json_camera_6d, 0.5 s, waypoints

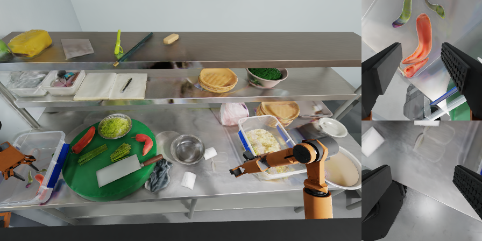R 245 201 732, -21 36 91, 87 -35 34, 72. L -677 237 769, -2 66 75, 61 -58 53, 49. Base. Camera 853, 2 -66 -75
{"right": {"position": [0.245, 0.201, 0.732], "rotation": [-0.441, -0.864, 0.243, 0.873, -0.350, 0.339], "gripper": 0.072}, "left": {"position": [-0.677, 0.237, 0.769], "rotation": [-0.789, -0.473, 0.392, 0.614, -0.582, 0.534], "gripper": 0.049}, "base": [0.000, 0.000, 0.000]}

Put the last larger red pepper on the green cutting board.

{"right": {"position": [0.245, 0.201, 0.732], "rotation": [-0.441, -0.864, 0.243, 0.873, -0.350, 0.339], "gripper": 0.072}, "left": {"position": [-0.674, 0.292, 0.836], "rotation": [-0.796, -0.468, 0.384, 0.605, -0.589, 0.536], "gripper": 0.050}, "base": [0.000, 0.000, 0.000]}
